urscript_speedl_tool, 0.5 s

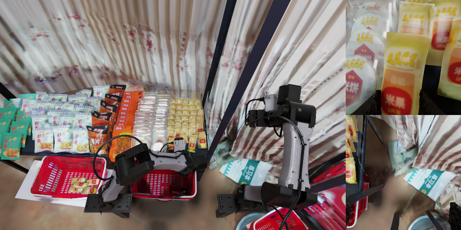R 380 663 428, -2 89 46, 100 1 1, 94. L 18 916 403, -28 57 77, 96 19 21, 35. Camera 1415, 2 83 56, 100 -2 0

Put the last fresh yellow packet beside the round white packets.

speedl(in_tool([0.000, 0.000, 0.000, 0.00, 0.00, 0.00]), a=5) # right
rq_move(0) # right
speedl(in_tool([-0.016, 0.013, 0.039, -0.01, 0.00, 0.00]), a=5) # left
rq_move(171) # left
